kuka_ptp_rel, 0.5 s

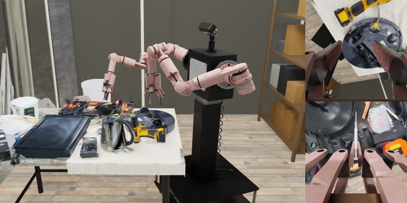R joints -67 37 102 -71 71 94 -46, 547 -507 88, 30 29 -91, 68 -73 0, 6. L joints -159 -111 118 -75 -48 125 -129, 361 71 227, -13 -16 -98, 77 -64 0, 57. Camera 938 1615 838, -32 -88 -34, -94 34 0

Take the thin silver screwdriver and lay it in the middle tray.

R: PTP_REL {A1 -1.38, A2 3.04, A3 0.19, A4 4.63, A5 -2.38, A6 -4.08, A7 -5.20}
R: GRIP(0.0)
L: GRIP(57.9)
